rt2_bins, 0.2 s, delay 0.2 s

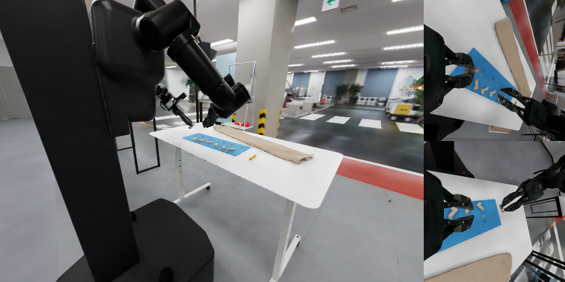R 400 44 105, -2 64 -77, 98 -13 -13, 17. L 398 202 90, 37 -58 -73, -78 -61 9, 15. Camera -281 -703 361, 66 67 -33, 71 -70 0

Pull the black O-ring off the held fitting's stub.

0 129 152 136 128 128 128 202 132 131 127 141 80 90 255
